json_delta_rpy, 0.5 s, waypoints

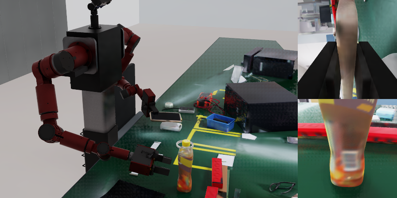R 577 -509 103, 96 19 -21, 20 -98 0, 78. L 337 42 95, 68 -70 -24, -17 17 -97, 10. Camera 943 -1741 866, -32 88 -34, 94 34 0

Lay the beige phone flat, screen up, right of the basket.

{"right": {"position": {"x": 0.0, "y": -0.1, "z": 0.0}}, "left": {"position": {"x": 202.4, "y": -30.2, "z": 2.9}, "rotation": {"roll": 6.9, "pitch": 6.2, "yaw": 0.5}, "grip": 0.00}}
